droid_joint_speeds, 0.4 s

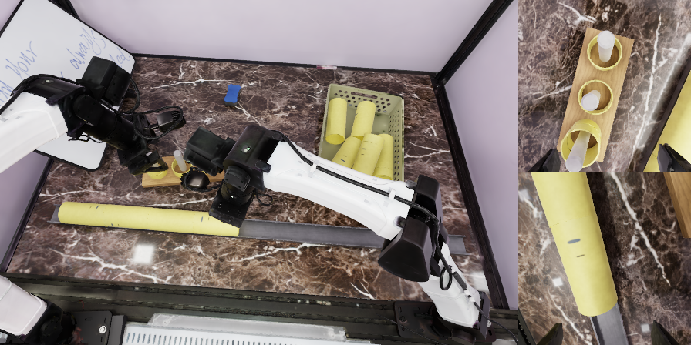R joints 66 136 130 -73 -3 -9, 233 51 110, 4 19 -98, 94 -33 -3, 64. L joints -21 102 84 -56 18 45, 350 213 140, 12 -39 -91, -93 -37 3, 72. Camera 0 5 724, 45 -3 -89, -2 -100 2

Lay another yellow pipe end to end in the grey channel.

[-0.22, -0.29, -0.40, 0.11, 0.02, 0.26, 0.30, -0.12, -0.28, -0.36, 0.54, 0.27, -0.26, 0.14]
